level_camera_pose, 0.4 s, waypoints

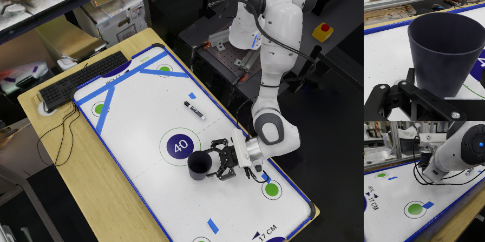R 85 1059 362, -89 42 -14, -15 0 99, 88. Camera 1210, 0 89 46, 100 0 0
R521765341411542486485500599088

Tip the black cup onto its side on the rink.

R514770337411542483482500598088
